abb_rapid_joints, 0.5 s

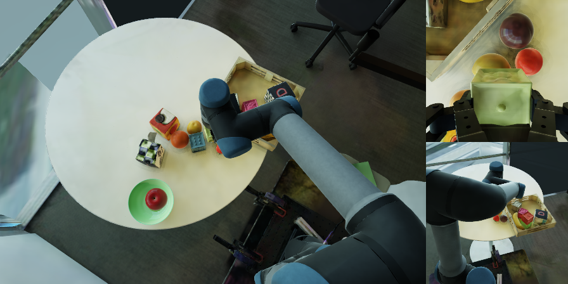R joints -217 -78 111 -123 -90 96, 496 -201 120, 0 0 -100, -73 68 0, 48. Camera 351 57 983, 14 -24 -96, -86 -51 1
MoveAbsJ [-216.5,-78.2,110.9,-122.9,-90.0,96.3], vmax, fine, tool0;
g_MoveTo 47.7;

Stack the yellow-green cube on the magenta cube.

MoveAbsJ [-233.3,-74.0,103.8,-120.0,-90.0,80.5], vmax, fine, tool0;
g_MoveTo 6.8;
